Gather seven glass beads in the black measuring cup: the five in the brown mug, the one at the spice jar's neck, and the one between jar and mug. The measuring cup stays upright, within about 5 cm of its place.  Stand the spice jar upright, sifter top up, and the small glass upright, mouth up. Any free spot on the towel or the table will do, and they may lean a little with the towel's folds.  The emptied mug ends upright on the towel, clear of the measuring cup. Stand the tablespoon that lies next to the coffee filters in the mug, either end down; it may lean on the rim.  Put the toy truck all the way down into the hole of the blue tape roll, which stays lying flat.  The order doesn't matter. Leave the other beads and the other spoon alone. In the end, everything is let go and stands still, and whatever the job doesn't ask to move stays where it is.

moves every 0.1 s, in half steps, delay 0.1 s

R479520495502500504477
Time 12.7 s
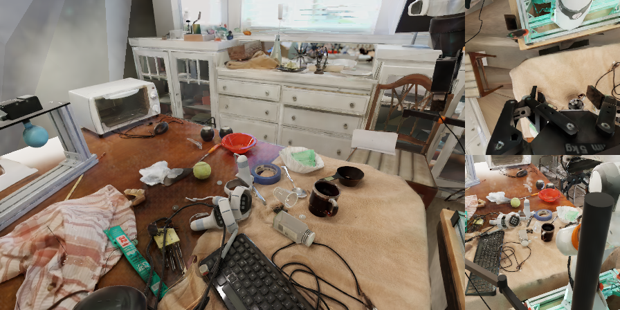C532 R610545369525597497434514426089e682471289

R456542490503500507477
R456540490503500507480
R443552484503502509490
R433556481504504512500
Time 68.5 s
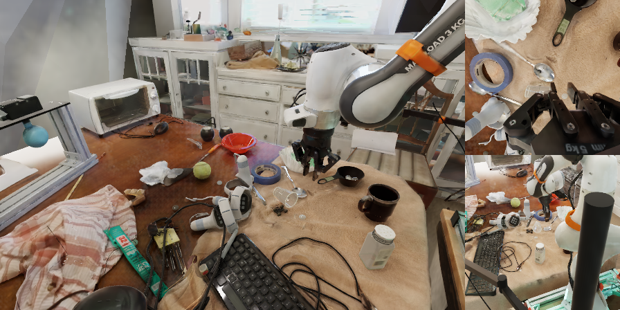C532 R555605388505599509567503426028e631467334

R410540459488518507500
R426536467489514505500
R432538471489514505500
R440538479491514506500
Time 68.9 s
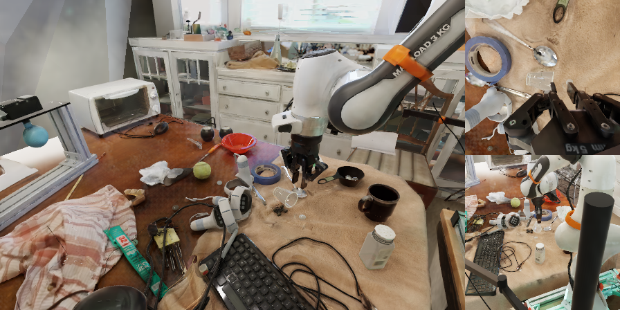C532 R546608382504600505562502422028e627470338

R441536480491512506500
R444536479493512507500
R451532484494510506500
R456530487494508506500
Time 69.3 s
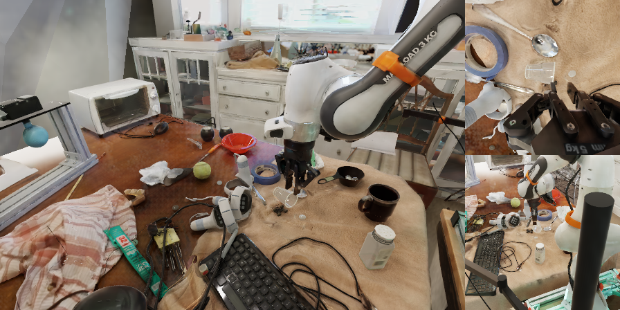C532 R542611379503600503558501419028e624472341

R459528489494508506500
R462526492496508507500
R462528492496508507500
R463528490497506505500
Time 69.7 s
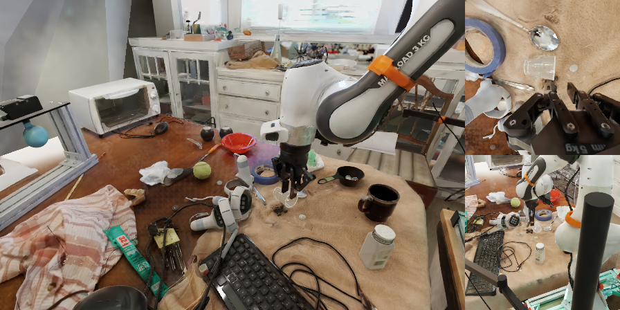C532 R539612378502600502556500417028e623473342

R463526490497506505500
R467524495497506505500
R472520498497504505500
R477520502
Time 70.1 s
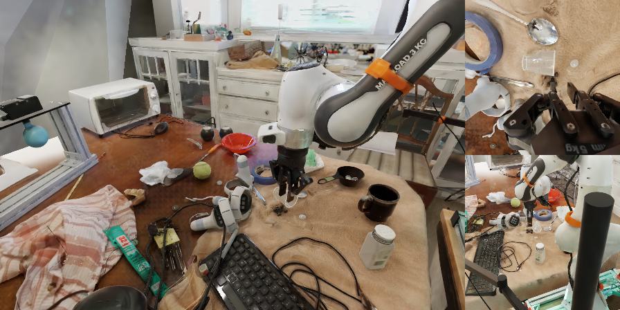C532 R537613376501600501555500417028e621474343

R479518503
R479518503
R479518503
R482516502
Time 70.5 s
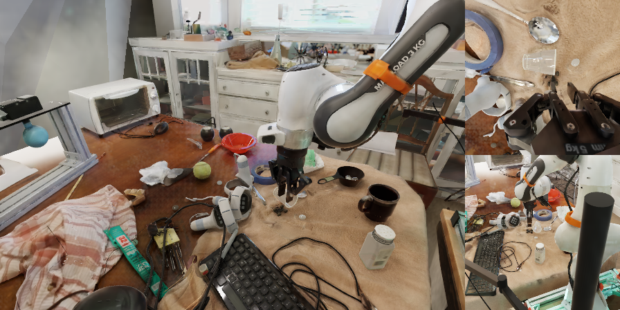C532 R536614376500600501555500416028e621474343

R487514501
R493508500
hold
hold
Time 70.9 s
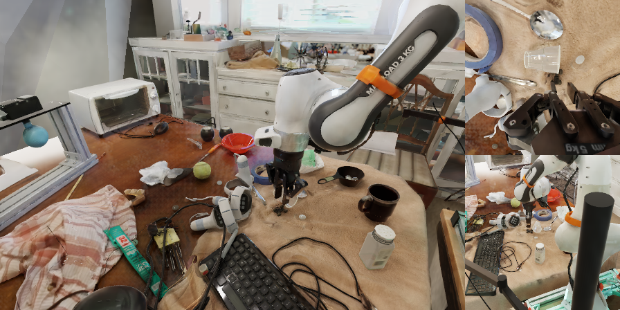C532 R534616376499600499554500416028e619476345

R503494499
R503494499
R504494501
R504494501
R504494501
R504494501
R504494501
R504496501
R506496499
R506498499
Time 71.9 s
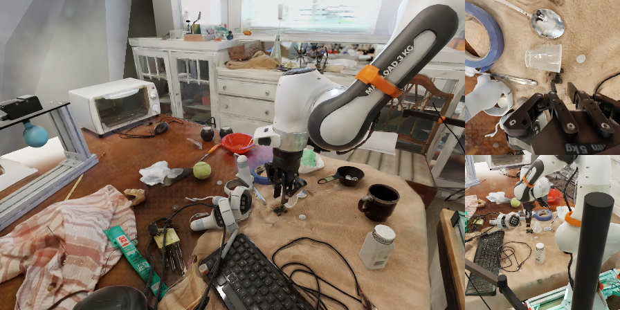C532 R533616377499600500554500416028e619476345

R507500497
R507502497
R507502497
R504500498
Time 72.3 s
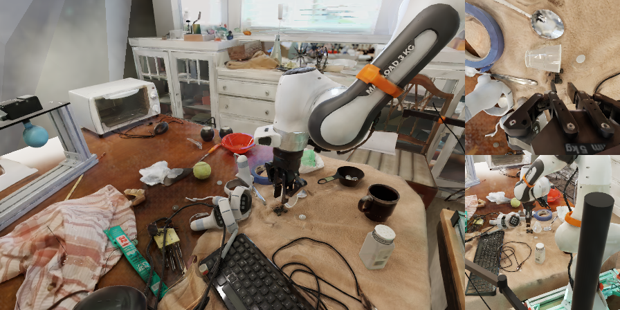C532 R534616376499600500554500416028e619476345

hold
hold
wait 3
R503518499499500497515
R503534499499500497515
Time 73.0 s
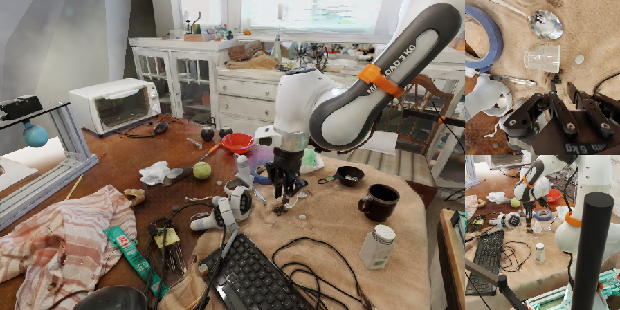C532 R534616376499600500554500416030e619475345

R503536499500500500511
R497544501
R492548502
R488550504
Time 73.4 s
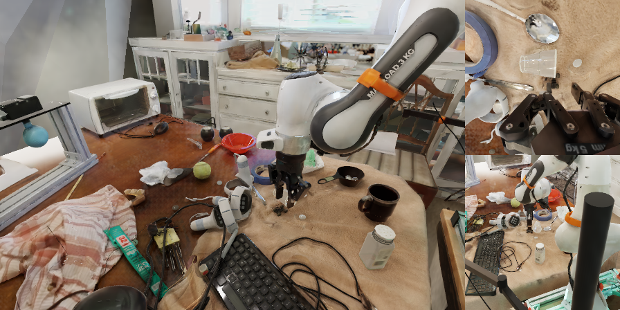C532 R536618376501600499553499415043e619476345

R487544505
R485542504
R484538506
R484536506
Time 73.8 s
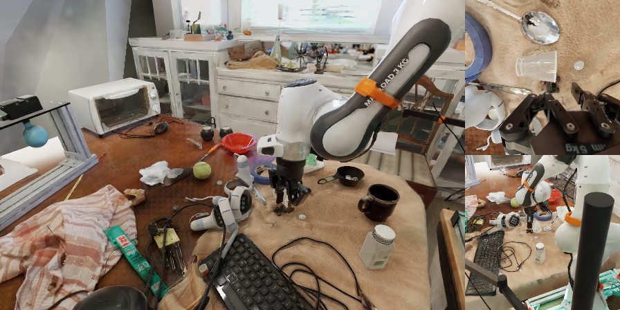C532 R537622375501600498553498415043e617478347

R484536506
R484538506
R483534508
R483530508
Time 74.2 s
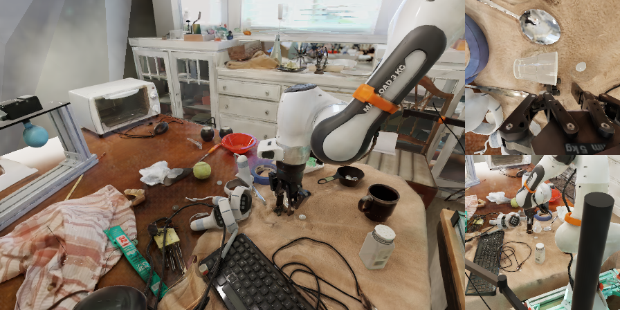C532 R537625375501600498553498415043e616479348

R481524507
R481520507
R480518508
R480518508
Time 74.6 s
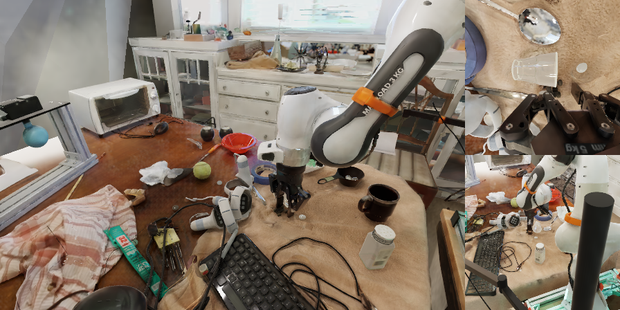C532 R537626375501600499553498415043e615479348

R484518506
R488514504
R492508504
R495506504
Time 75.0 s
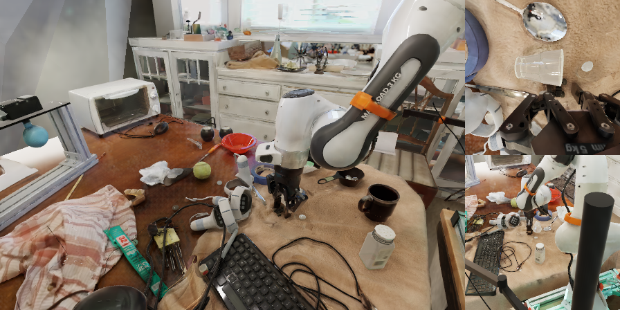C532 R535628376500600500554500416043e614481349

R497506501
R500508500
R500508500
R500506500
R500506500
R500506500
R500506500
R500506500
R500506500
R500506500
R500506500498502499460
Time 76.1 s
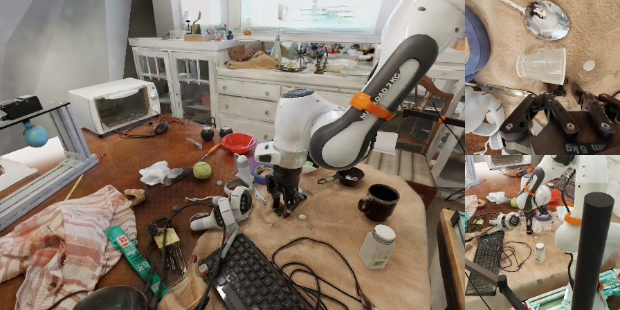C532 R535628376499600500554500416043e614481349

R500506500498502499460
R501508498498500499462
R508510491498500496471
R511510488498500496477
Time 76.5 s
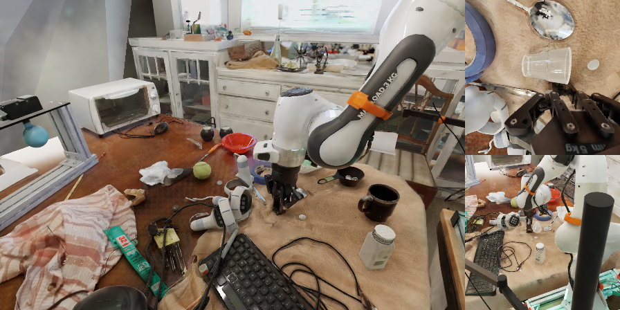C532 R534627378499600501553501416025e614481350

R511510488498500496477
R511510488498500496477
R511510488
R511510488
R511510488
R511508488
R508496488
R506482487
R498466492
R490450493
R484438502
R481428507497504498490
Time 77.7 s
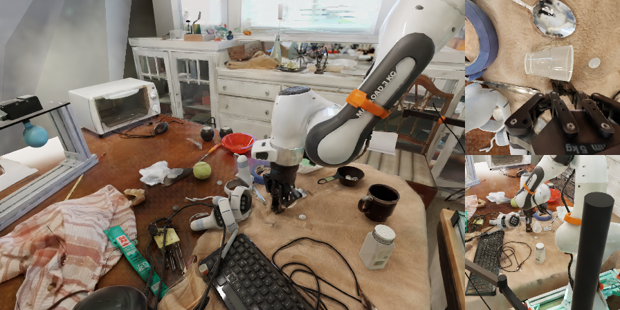C532 R532626378499600501554501416024e614481350

R485426526
R491424542
R502432562497502498490
R512440575
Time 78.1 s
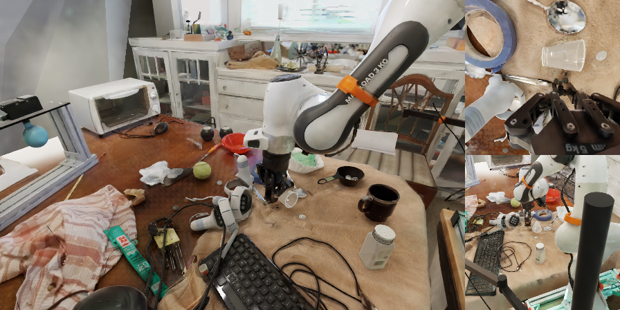C532 R527619384499600502552502414024e614481350

R519450583495502497490
R520462586494502498490
R516474583494502498490
R510484582493500500490
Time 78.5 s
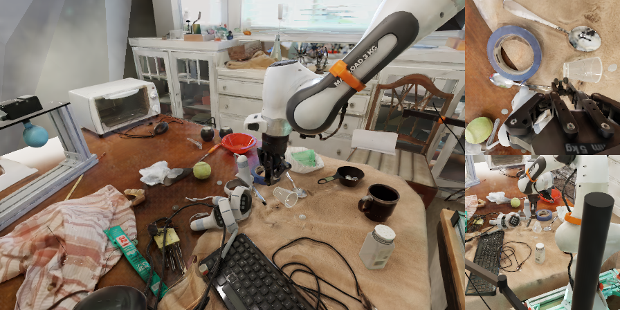C532 R529614398500600503549503413024e615482352

R508488553491500499490
R500494553491500499490
R497500558493500500490
R496498555493500500490
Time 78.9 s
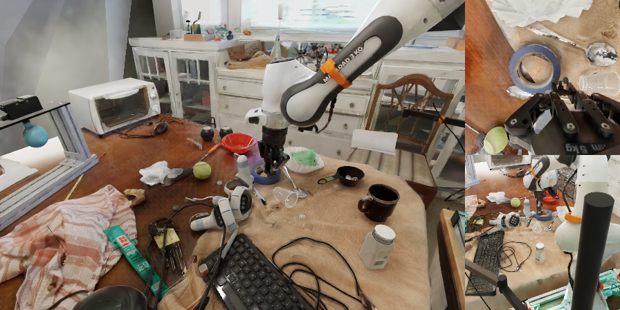C532 R530615410500600503548503412024e615485357

R496506555492498502490
R495512550492498502490
R495506533492498502490
R494512520493498500490
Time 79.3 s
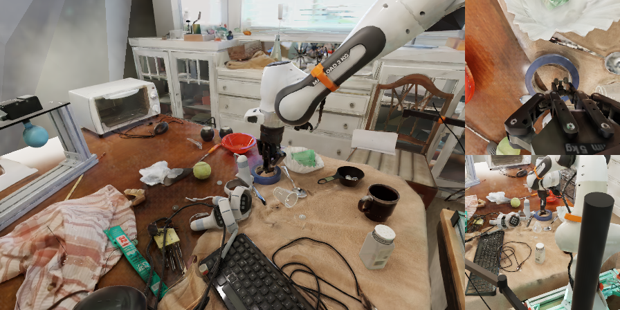C532 R530619420500600503547503412024e613490361

R494512508493498500490
R496504499493498500490
R498502496494496501490
R499498494494496501490
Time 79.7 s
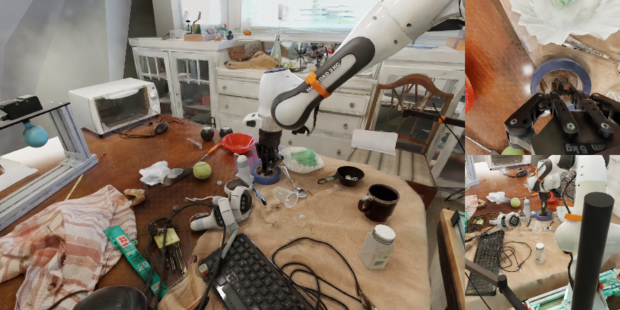C532 R530625422500600502546501411024e611494364

R499496494
R496494495
R496494495
R496498495
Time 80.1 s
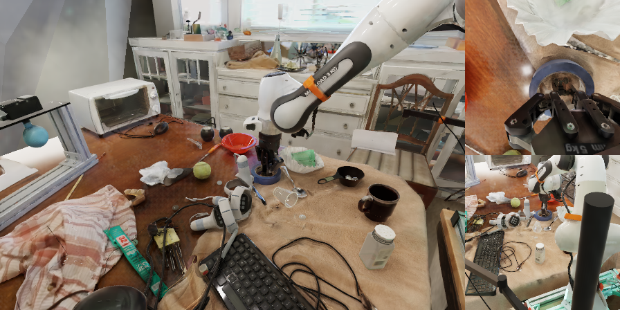C532 R530627422501600501546500411024e611496365

R496500495
R496500495
R496500495
R496500495
R496500495
R496500495
R496500495
R496500495
R496500495
R496500495
R496500495
R496500495
R496500495
R496500495
R496498495498496503514
R496498495498496503512
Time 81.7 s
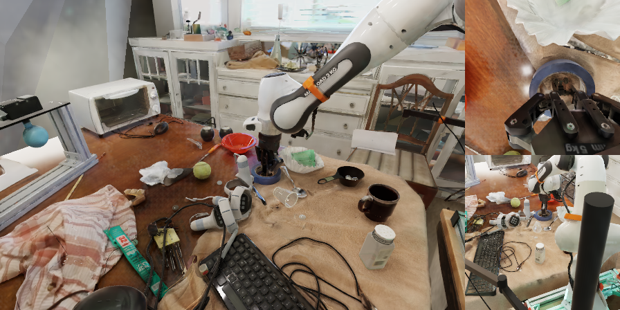C532 R530627422501600501547500411024e610496365

R496496495498496503512
R496490495
R498470492
R498452492
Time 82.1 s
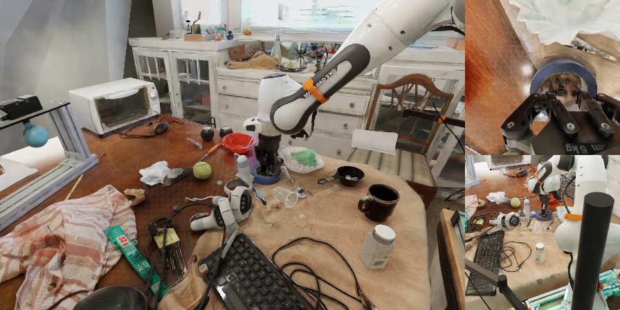C532 R530628423500600501548501412036e610497366

R499440490497502501500
R502430487497506501500
R510428475498514503500
R516430465498522503500
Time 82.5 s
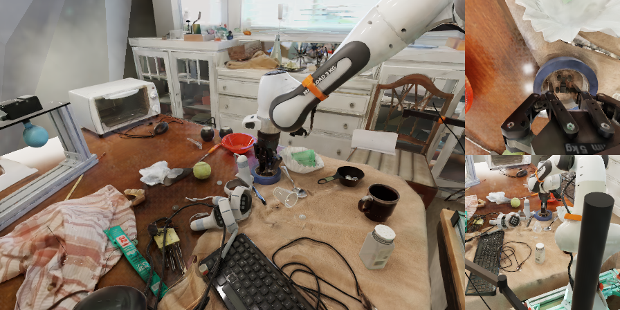C532 R528625423499600501547502412036e611496365

R526436450498536506500
R531440439500546507500
R536446432501552510500
R541448429501554510500
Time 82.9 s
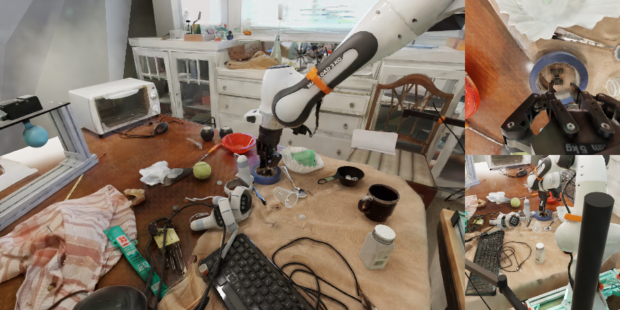C532 R528621420495600501533503406036e612491362

R544448428502556511500
R545450429503558509500
R545450429503558509500
R544450428502558511500
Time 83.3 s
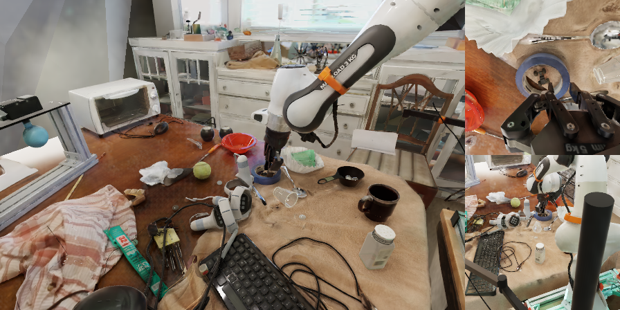C532 R530619413490599505507505400036e614485356

R544452428502558511500
R545454429501558513500
R545454429501558513500
R545456429501558513500
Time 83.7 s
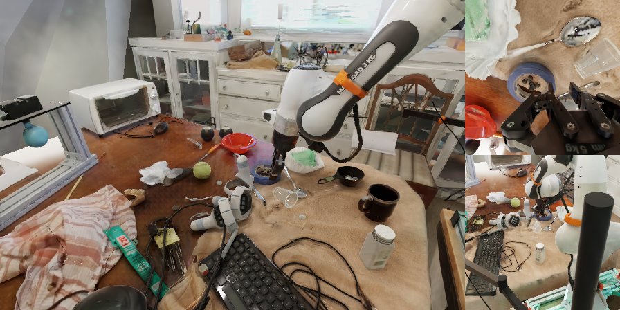C532 R532616406486599510479507402036e616479349

R545456429501558513500
R544458431501558513500
R544458431502556511500
R543458433502556511500
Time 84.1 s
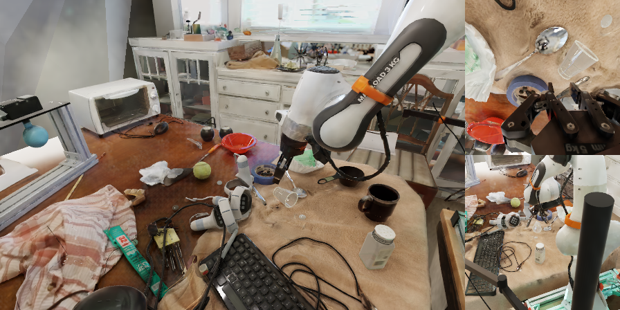C532 R535614398483597515453505412036e617475341

R542460434502552511500
R540462440501546510500
R537466448501538510500
R535468456500534507500
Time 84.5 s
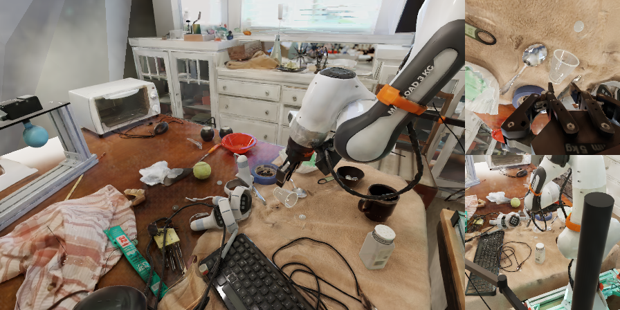C532 R538612391483596521433504426036e618472335

R533472462500530507500
R532474464498526506500
R527476467498520506500
R527476467498520506500
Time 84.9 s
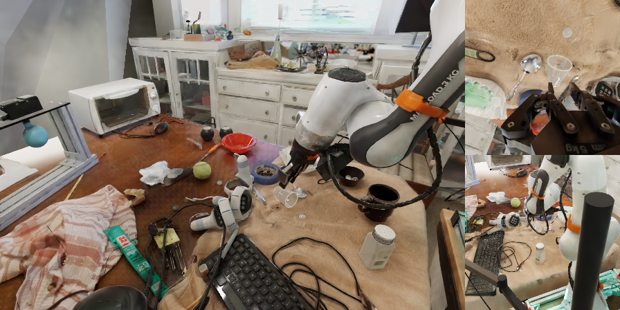C532 R540611388483596524424503436036e620471331

R527476467498522506500
R525476471499518504500
R522478474498512503500
R522478478498508503500
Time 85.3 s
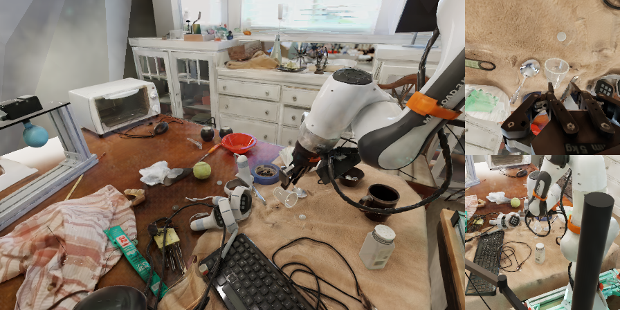C532 R540610386483595526419501442036e620470330

R521480483497506501500
R522482486
R520482485
R519482486
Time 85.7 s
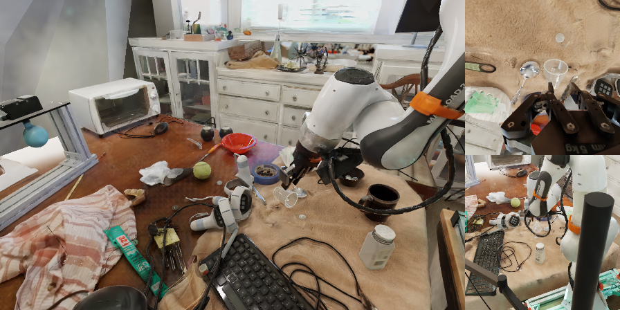C532 R541610385483595526418501443036e622469329

R515484488
R511488495
R506494499
hold
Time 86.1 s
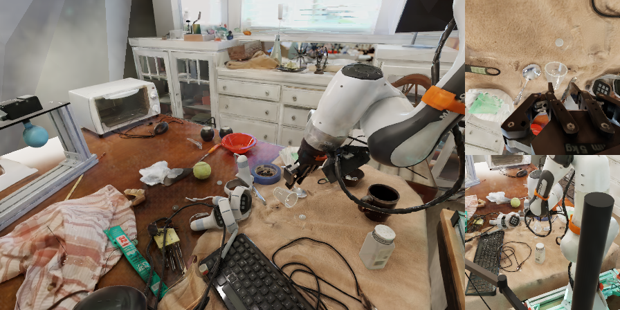C532 R543608383483595525417500444036e625468328

R498504503
R496506502
R496506502
R496506502
R495506504
R495506504
R495506504
R495504504
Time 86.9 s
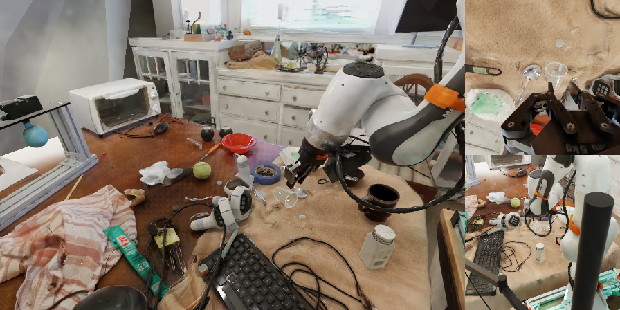C532 R544607383483595525417500444036e626467328

R495502504
R495500504
R495500504
hold
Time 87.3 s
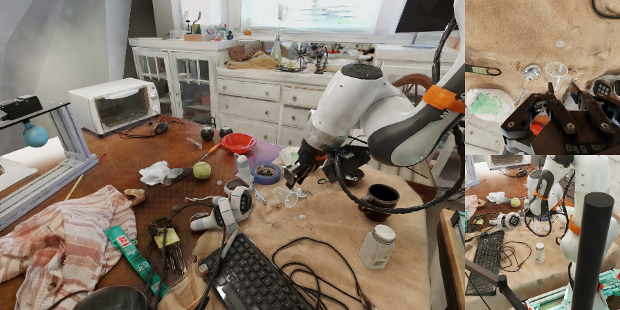C532 R543608383484595525417501444036e625468328

hold
hold
hold
hold
R499512502499500502537
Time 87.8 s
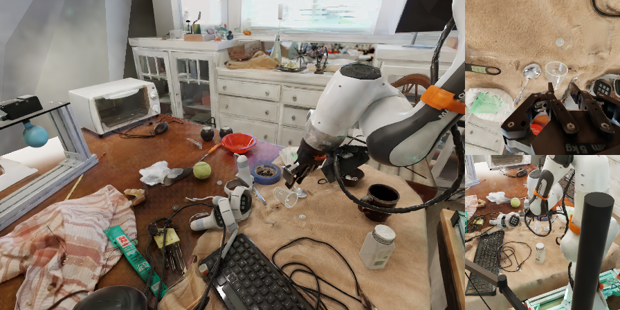C532 R543608384484595526417501444036e625468329

R496524507499500502537
R493538510499500502533
R489546512501500503524
R486554514501500503515
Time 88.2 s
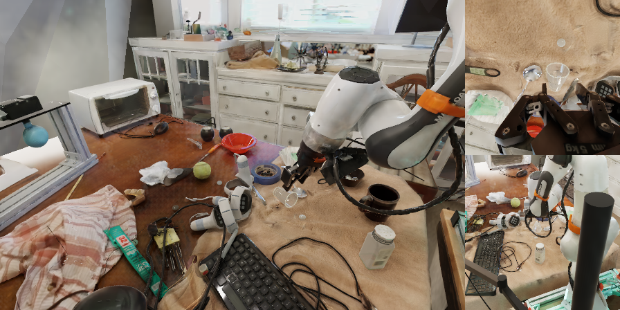C532 R543611384484595525417500444062e622469329

R484554516502500501506
R486542517
R487536515
R488528514
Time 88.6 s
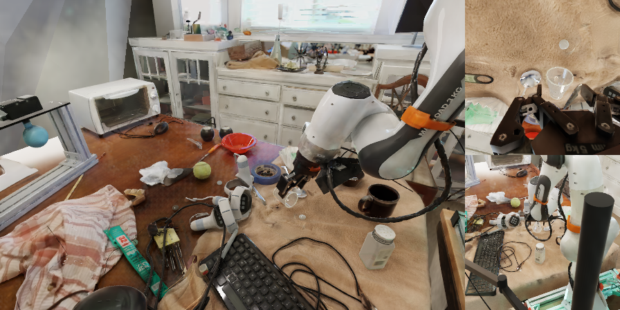C532 R542618386484595525417500445073e615473331

R489522512
R491520510
R492516509
R492516509
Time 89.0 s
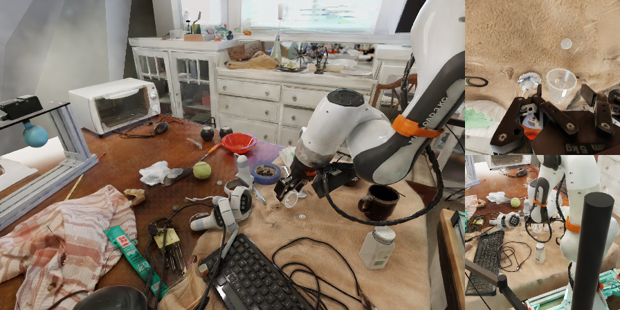C532 R541622387484595525417501444073e611475333

R493516510
R493514510
R494508508
R496504507
